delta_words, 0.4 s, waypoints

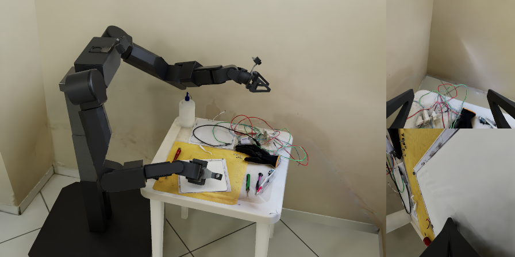R 43 1210 1428, 27 66 70, -23 75 -62, 0. L 329 930 1688, 92 33 -19, -10 -26 -96, 99. Camera 1232, 0 56 83, 100 0 0

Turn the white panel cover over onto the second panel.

R left 10 down 5 near 16 tipnear 1 tipleft 1 L right 0 tipaway 0
